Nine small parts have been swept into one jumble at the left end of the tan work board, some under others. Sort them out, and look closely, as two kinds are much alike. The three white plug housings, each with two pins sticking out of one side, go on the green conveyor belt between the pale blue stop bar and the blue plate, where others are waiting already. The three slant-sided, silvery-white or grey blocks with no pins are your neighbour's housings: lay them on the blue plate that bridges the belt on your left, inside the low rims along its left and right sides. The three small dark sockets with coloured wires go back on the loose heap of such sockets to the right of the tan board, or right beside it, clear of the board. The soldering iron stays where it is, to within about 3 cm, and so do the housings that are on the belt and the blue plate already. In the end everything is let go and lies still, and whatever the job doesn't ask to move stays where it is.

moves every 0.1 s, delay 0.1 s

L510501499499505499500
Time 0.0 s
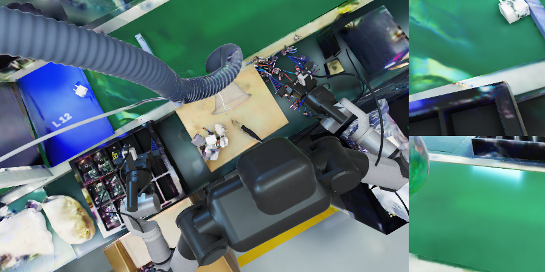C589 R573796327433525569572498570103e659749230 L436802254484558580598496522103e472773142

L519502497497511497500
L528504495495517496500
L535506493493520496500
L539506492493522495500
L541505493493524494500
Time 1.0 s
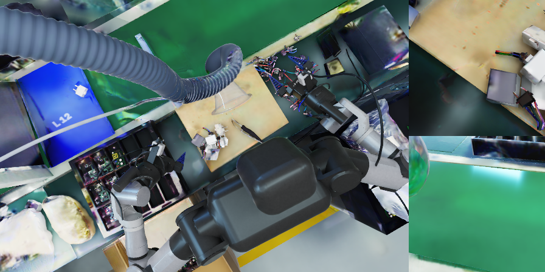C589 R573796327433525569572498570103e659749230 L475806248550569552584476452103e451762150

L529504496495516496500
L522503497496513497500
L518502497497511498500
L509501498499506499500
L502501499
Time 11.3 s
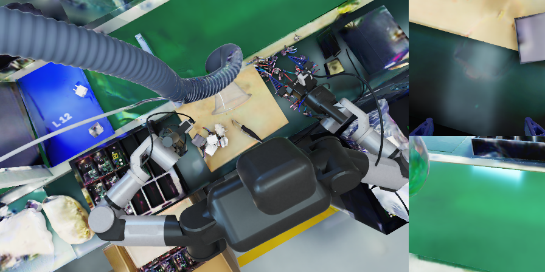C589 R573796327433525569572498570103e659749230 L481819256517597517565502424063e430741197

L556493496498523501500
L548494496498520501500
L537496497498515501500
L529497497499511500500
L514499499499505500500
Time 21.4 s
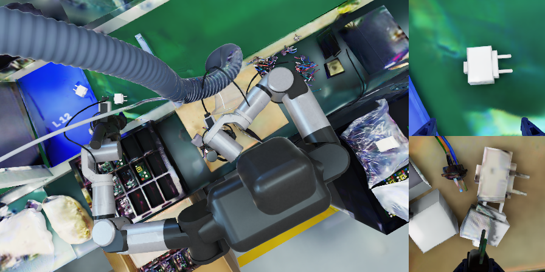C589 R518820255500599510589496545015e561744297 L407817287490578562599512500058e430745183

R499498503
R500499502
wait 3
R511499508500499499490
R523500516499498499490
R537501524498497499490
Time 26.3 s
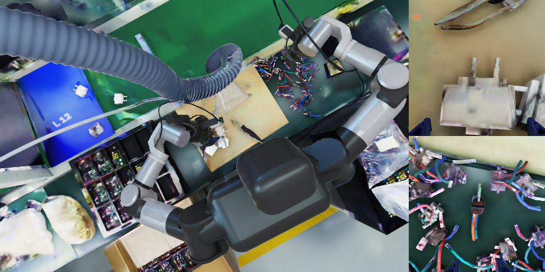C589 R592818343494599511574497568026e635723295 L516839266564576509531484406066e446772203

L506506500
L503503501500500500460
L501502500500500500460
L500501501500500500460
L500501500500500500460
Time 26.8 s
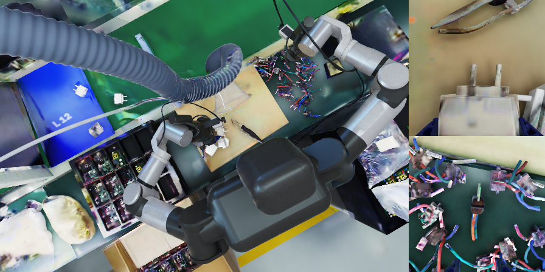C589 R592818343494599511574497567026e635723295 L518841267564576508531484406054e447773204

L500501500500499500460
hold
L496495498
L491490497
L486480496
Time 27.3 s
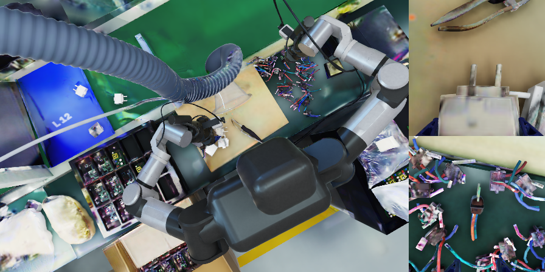C589 R592818343494599511574497567026e635722295 L516840266564576509532484406054e445771202

L482473494
L476466493
L472461491
L473463492
L477467493
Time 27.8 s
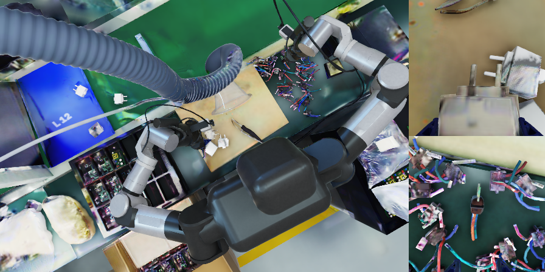C589 R592818343494599511574497567026e635722295 L503823262564576509532484407054e438763197

L488481496
L497494500
hold
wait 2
L486496500502495499490
L472493501503489498490
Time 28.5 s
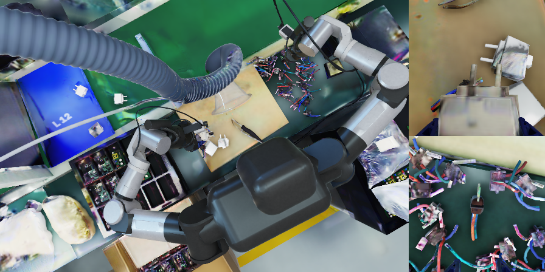C589 R592818343494599511574497567026e635722294 L499818261564576511534485407054e434757191

L455492503504480497490
L446490505505476496490
R492500487501499499500 L440493507504473497490
R485500474 L439496509504472498490e505492462
R474500457501497498509 L441499512502472499490e507499470
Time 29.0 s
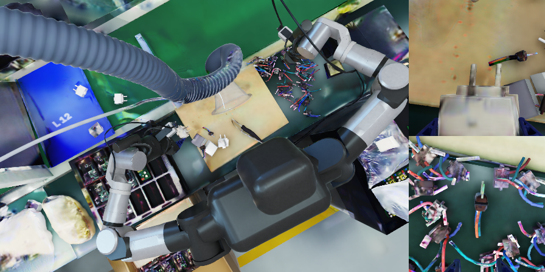C589 R589818338495599512574496568026e635722295 L472814264557570543569489428054e432749173

R469499449501497497509 L442501515501471499490
R465499442500496498505 L445504519501472500490
R465499441501496498500 L447508521499473501490
R464499441500496498500 L453512526496473503490
R462500442500495498500e470528517 L457515529495474504490
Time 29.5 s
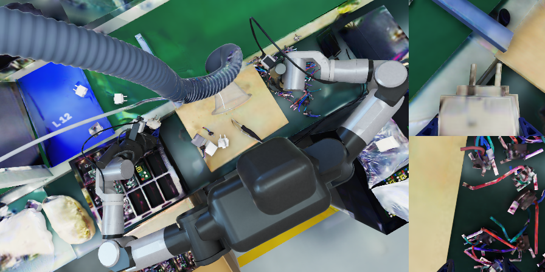C589 R573817310500599514571490569035e628726298 L443817274526572564596489473054e434750169

R460500446500496499500e461534519 L466517532494478504490
R457501445499497500500 L471521533493479504490
R454500450 L480524531494485503490
R452501452499498502500 L486528528496489502490
R449502457498498503500 L490529522497493501490e512525528
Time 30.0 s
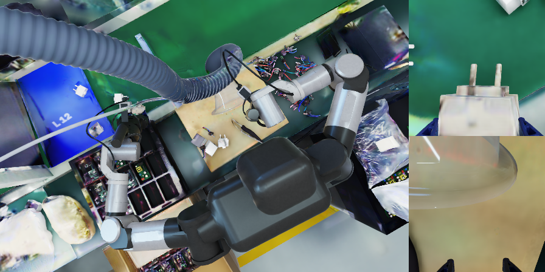C589 R551818283500599513569490572035e604739305 L429829290500579561600494507054e435758184

R447502460498499504500 L494528517498496501490
R445503466497501505500e443505495 L495523512499497500490
R444504470496501506500e449500493 L498519510
R448504479497502506500 L498514507
R454504483497502506500 L499510505
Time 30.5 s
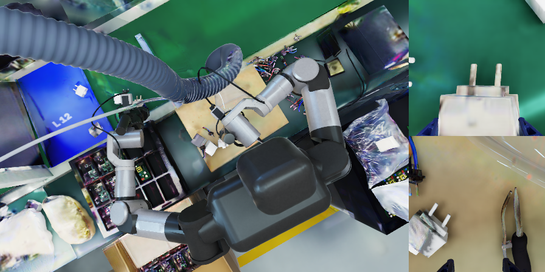C589 R524819266492599508570500572035e578745303 L428841296498581559599495511054e439765193

R463503488497502505500 L499504503500500501516
R469502492497502505500 L499501501500500501516
R483501496499501503500 L500500501500500500513
R494500498
hold
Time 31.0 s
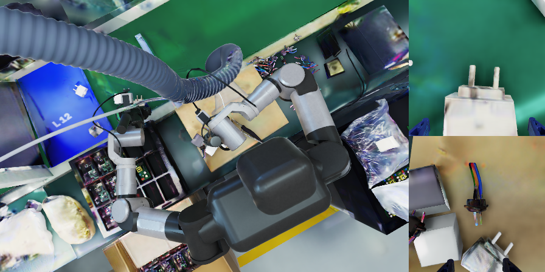C589 R512820262486599505571507570035e570748300 L428842297497581559599495511068e439766194

hold
hold
R497512501 L500489493
R496525501 L501478487
R498534500 L500466481
R497537500 L502459478
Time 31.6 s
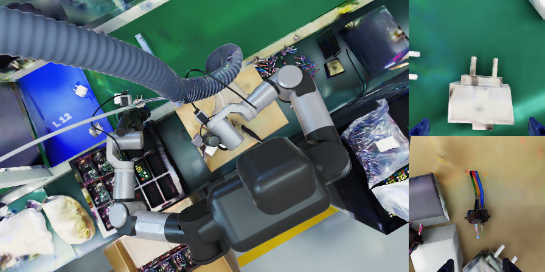C589 R510828263485599506571507570035e570751298 L428834292497581559599495512068e437762189

R497534500 L501461479
R498530499 L502465482
R498524500 L502473484
R498520500 L501478488
R498514499 L501489493
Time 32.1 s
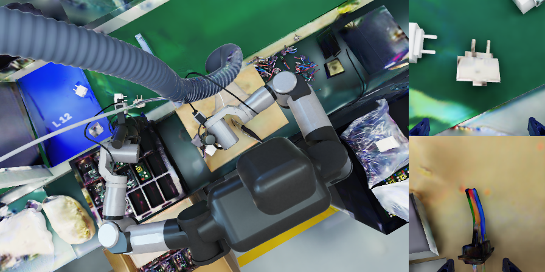C589 R508842264485599506571506570035e570757295 L428818283497581559599495511068e432752180

R499510498e502510495 L500496498e501502497
R499506498499500500464e503508497 Le502504499
R500503498499501500464
R500501499499500500479
R500501498499500500481
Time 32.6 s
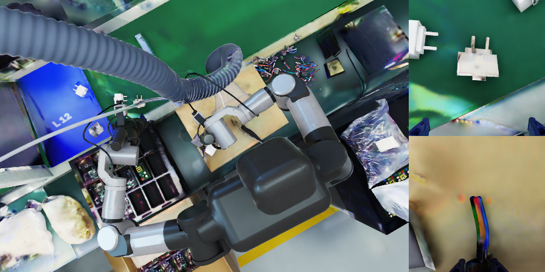C589 R508845264486599505571506570019e570760294 L428817282497581559599495511068e432752178

R500501498499500500481
R500502498499500500481
R501502498
R501501498
R500501498
R500502498
R500502498
R500502498
R500502498
R500501498
R500501498
R501495497
R503489497
R504479497500500500485
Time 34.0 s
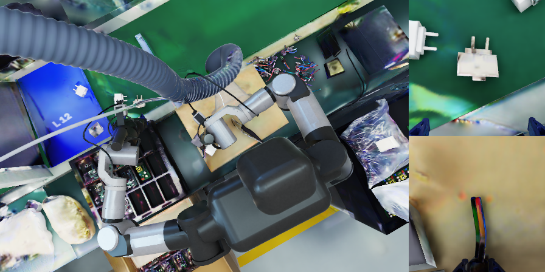C589 R509843263486599504571507570015e570758295 L428817282497581559599495511068e432752178

R503472499500500500486
R503463498500500501486
R504457499
R504458498
R503462499
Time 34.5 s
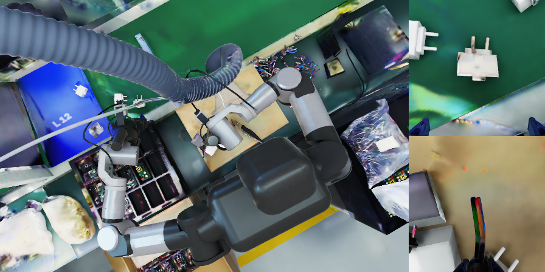C589 R512824262486599505571506570015e570752298 L428817282497581559599495511068e432752178

R501479499
R499493500
hold
hold
R515499504501501497490
R530499509502503494490
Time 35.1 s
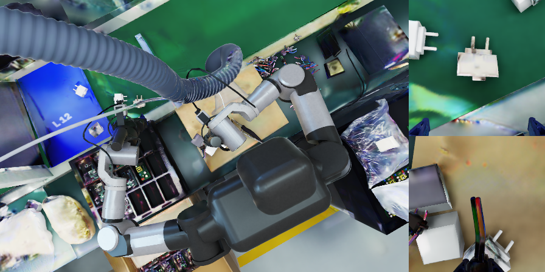C589 R514819263487599506571505570014e572747301 L428817282497581559599495511068e432752178

R545499515504504492490
R556500518505505490490e524482512
R561500522504506490490e531478514
R559500527505506491490
R558501530504506493490
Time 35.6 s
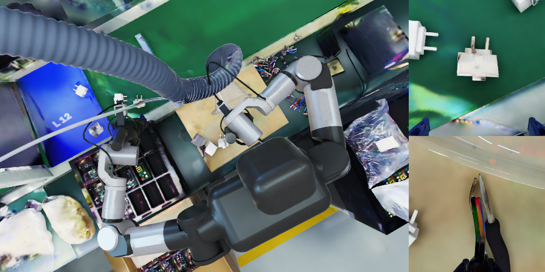C589 R542818274505599515578487561014e587740305 L428817282497581559599495511068e432752178

R558503531502507494490
R554504535502508496490e559478500
R552505538501508498490e560476494
R549505542501508500490 L511501489500506500500
R547507544500510501490 L521503479501513500500
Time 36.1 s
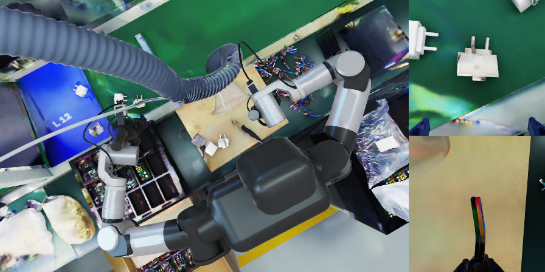C589 R567820292512598517583481552014e612731305 L429817281498581559599495509068e432751177

R544508548500510503490 L534505468500520500492
R541508551500511505490 L543506462499525500492
R538508553499511507490 L550505463498527501495
R535509556499511508490 L551505465498527503500
R532509555499511508490 L555503470497527504500
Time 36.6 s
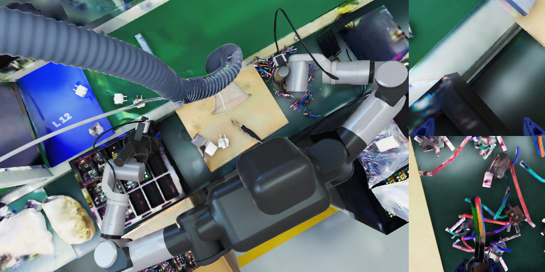C589 R589824320504599513593491536014e635722295 L452819263523582553593498463061e432744167

R530509552499510507490 L557504473496527504500e500505502
R526515545500509506490e503514499 L558501480496528505500e500514512
R521521538500508505490e499521502 L559500484496527506500
R513528525499505504490 L560499489496527508500
R509529519500504503490 L562499491495527509500
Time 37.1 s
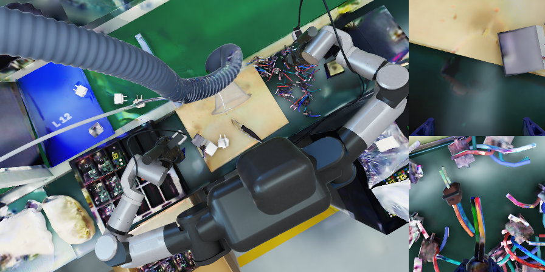C589 R600833341495599512597502524014e636727293 L481821252533589530564502423061e434750177

R505527509 L563497495495526509500
R504524505 L562497498495526510500
R501518502 L554497501495523510500
R501513501 L547497503496519509500
R501507500500500500514 L536498503497514507500
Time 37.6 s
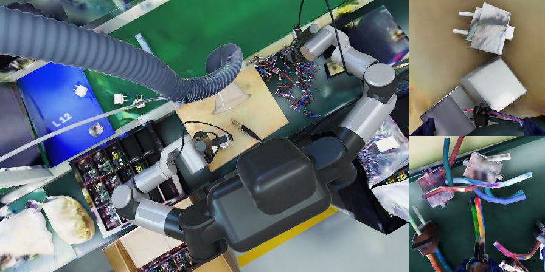C589 R600843344494599512597504522014e633734295 L511820251525596508526501404061e442764208

R501504499500500500513 L528499502498511506500
R501502500500500500510 L514500501499506503500e509488527
R501502499 L504500501e498487512
R501502499 L497501501
R501502499
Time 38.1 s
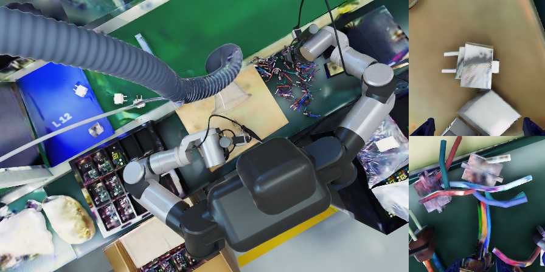C589 R601843344494599512597503522026e633734295 L518820251521598504516501401061e449763223

R500501499
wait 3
R500488499 L502512501
R501477498 L504524501
R501463499 L507532499e505507499
R500457498 L508535499e506507500
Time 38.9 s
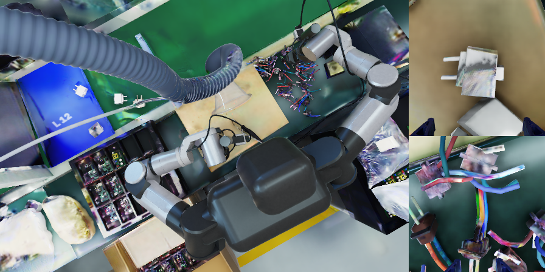C589 R602836343494599511598503522026e636730294 L519828252522598504516501401061e450766222

R499458499 L505532500
R499462498 L505528499
R500470499 L505522500
R500476500 L505519499
R500486500 L504513500
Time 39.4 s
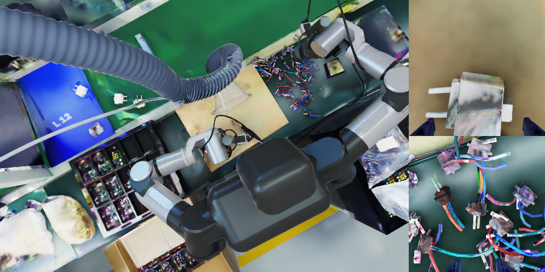C589 R602820342494599511598504522026e639720291 L522841252521598504516501401061e452769220

R499494501 L503509499
R499498501 L502505500500500500460
R500498501 L501502499499500500460
R500498501 L501500500500500500460
R500498501 L501500500500500500460
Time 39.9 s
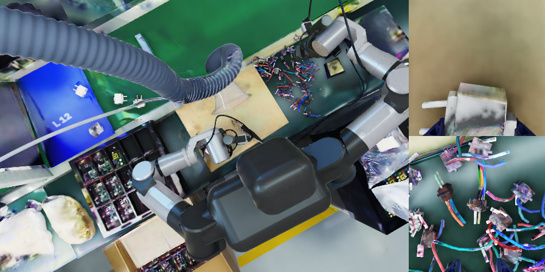C589 R602818341494599512597504522026e640719290 L522844252521598504517500401046e453771220

R500498501 L501500500500500500460
L501500500500500500460
hold
L498494500
L497488499
L496478501
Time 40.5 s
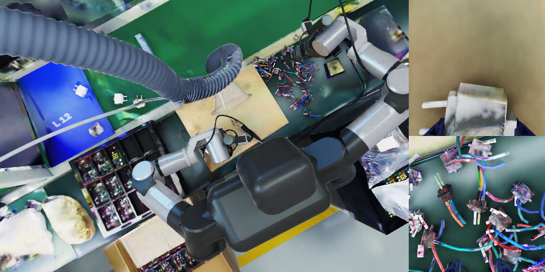C589 R602818342494599512597504522026e640719290 L522843252521598503517500401046e453770220

L495472501
L493464501
L492458500
L492459502
L493463502
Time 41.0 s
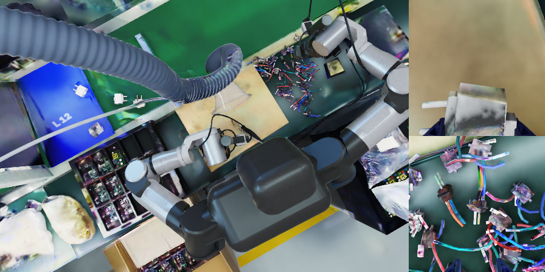C589 R602818342494599512597504522026e640719290 L518824251521598503517499401046e449763223

L496479502e493482508
L499493502e496489505
hold
hold
hold
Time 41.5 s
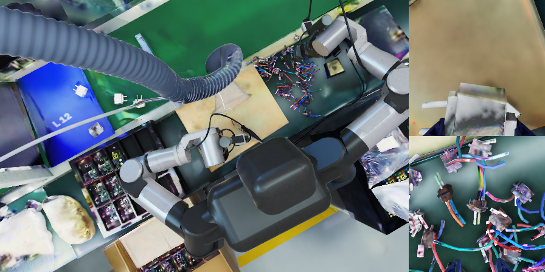C589 R602818342494599512597504522026e640719290 L517819251521598504517500401046e444757221

hold
L487497503502495498490
L473494506504489496490
L457491508507483494490
L448488510509479492490
R491500489 L442489511510477492490
R482499477499499500500 L442489511510476492490
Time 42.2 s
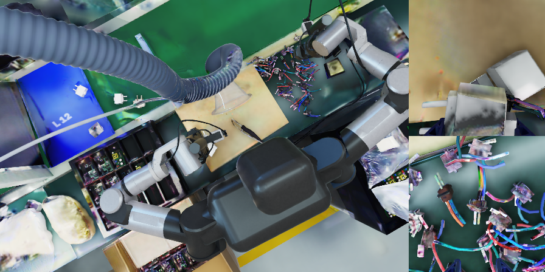C589 R601817340494599512598503521026e640718290 L495814256528593525547509412046e432747198

R471499463497497501500 L441492510509476492490
R466498455497498501500 L439494511508475493490
R461498449497497501500 L437497512506474493490
R460499448497497501500 L438499513505474493490
R458499449497497501500 L437503514504473494490
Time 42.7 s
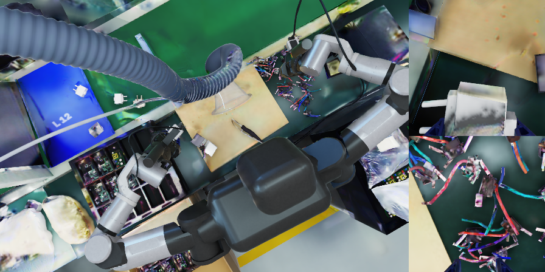C589 R584816318492599507597506523026e639719291 L465811263524583550582510444046e429731173

R458499449496497501500 L437506514503473495490e503499489
R456499451497498501500e482524516 L438509514502473495490e502513494
R456499452497498500500e475530519 L439512516501473495490
R454500451496498501500 L441516517498473496490
R454500454497499501500 L443519518497474496490
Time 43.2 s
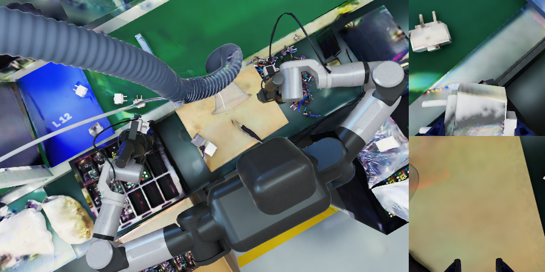C589 R561816293492600501597508524026e627729298 L433816271504581558600502491046e430734171

R453501455497499500500 L450522518496477496490
R453501456497499500500 L455524516494478496490
R452502458497500500500 L466527515495483497490
R451502459497501499500e436530502 L473530515497488498490
R450503461497501499500e434527496 L482531512498492499490
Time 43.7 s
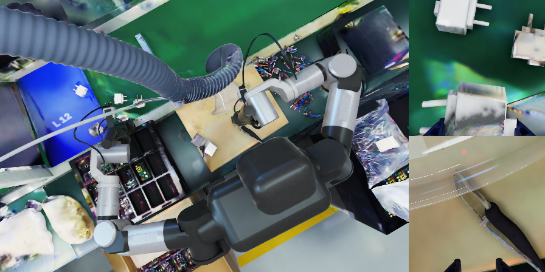C589 R537817270493600496597508523026e599742304 L413830279491586551597496525046e431749183

R449503462497502500500 L488528510498496500490
R450504464498502499500 L494524508
R451504465498502498500 L495521507
R457504471498503498500 L496515504
R462504476498503499500 L498510503
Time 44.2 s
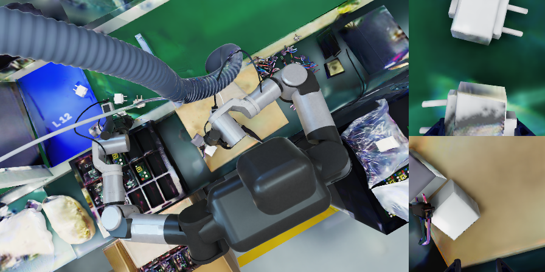C589 R511818251494599491598508519026e569750298 L410841283489586549596496528046e434757191

R471503482 L498505502500499500516
R476502485499502499500 L500503501500499500516
R487502492 L499501500500500500513
R496501497e496495499
Re499495502
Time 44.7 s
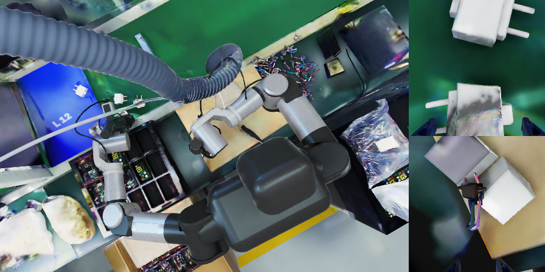C589 R502819245495599490598507517026e558751292 L410842284489587549596496529060e434758192

hold
hold
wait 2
R499512499 L501489495
R498523497 L503478490
R500531495 L503466485
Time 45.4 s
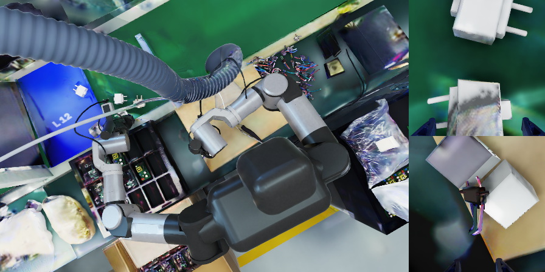C589 R501823245495599490598507516026e558751292 L410838282489586549596496529060e433755189

R499533495 L506460482
R500530495 L505461483
R500526495 L506466484
R500521496 L504473486
R500518497 L503478489
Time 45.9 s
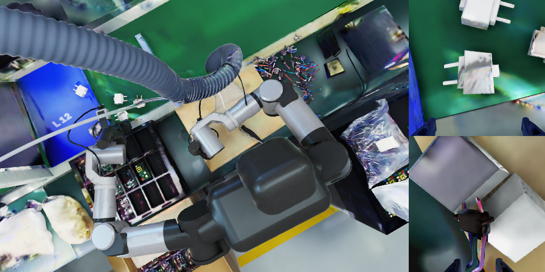C589 R500837243495599490598507516026e558757289 L412820274489586549596496529060e430743180

R500513498 L502490494
R500509498 L501497498e501502497
R500504498500499500473e498497501 L502501498
R500502498500499500473e497495502
R500501500500500501487
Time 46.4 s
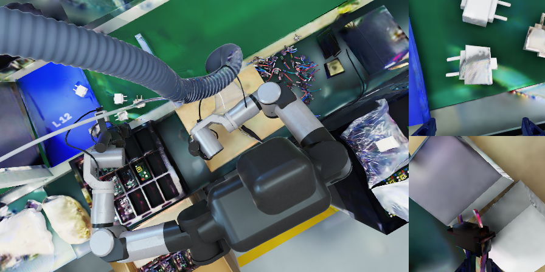C589 R500841243495599490598507517009e557759288 L412817272489586549596496529060e429741177

R500500500500500500491
R500500500500500500491
R500500500500500500491
R501495498
R502490495
R501481498
